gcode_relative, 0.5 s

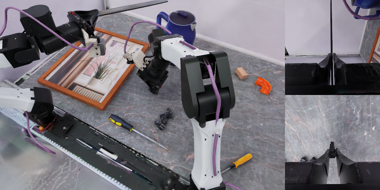R 295 9 58, 1 36 -93, 100 0 1, 16. L 262 207 338, 94 -35 0, 0 -1 -100, 5. Camera -205 -227 716, 54 31 -78, 50 -87 0

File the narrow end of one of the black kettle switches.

T1 G91 G1 X-0.6 Y0.1 Z-0.5 A-0.1 B0.1 C-0.2 S0.0
T2 G91 G1 X0.0 Y-0.1 Z-0.9 A0.1 B0.1 C0.0 S0.0
